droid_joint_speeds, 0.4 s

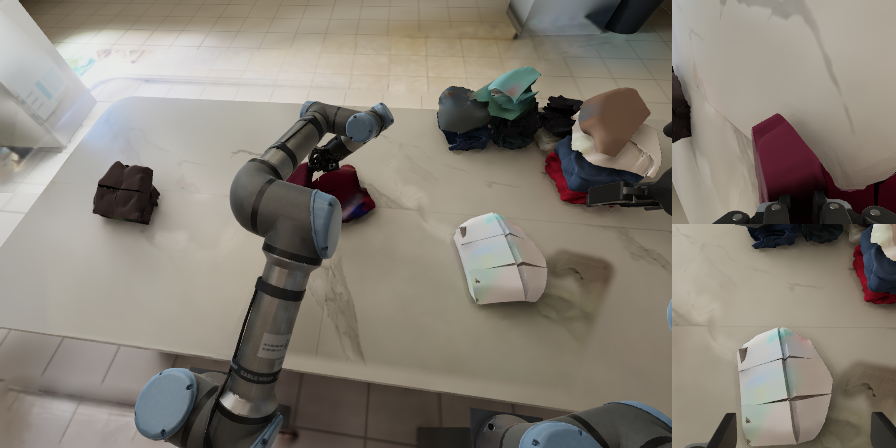R joints -71 -53 -111 -76 81 16, 380 -406 435, 50 0 -87, 1 -100 1, 87. L joints -104 -150 -44 -109 133 -42, 722 223 85, -20 76 -62, 15 -60 -79, 17. Camera 7 4 875, 54 11 -84, 13 -99 -4

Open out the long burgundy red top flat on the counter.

[0.00, 0.00, 0.00, 0.00, 0.00, 0.00, 0.00, 0.03, 0.14, -0.06, 0.10, -0.12, 0.13, 1.00]
